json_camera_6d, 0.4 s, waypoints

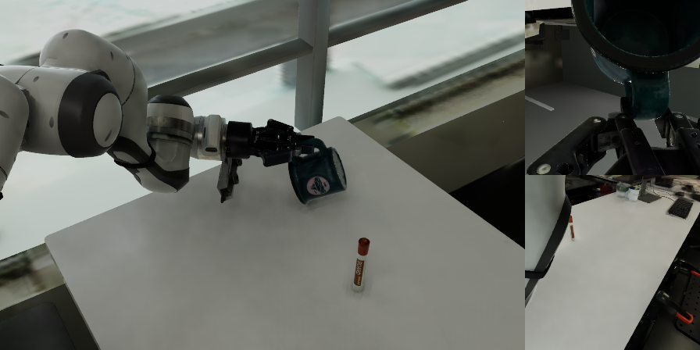R 92 -61 1258, 100 8 -3, 7 -62 78, 26. Camera 891, 0 -77 -63
{"arm": {"position": [0.092, -0.061, 1.258], "rotation": [-0.040, 0.782, 0.622, 0.072, -0.618, 0.783], "gripper": 0.026}}

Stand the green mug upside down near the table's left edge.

{"arm": {"position": [0.067, -0.047, 1.261], "rotation": [-0.074, 0.768, 0.636, 0.090, -0.630, 0.772], "gripper": 0.000}}
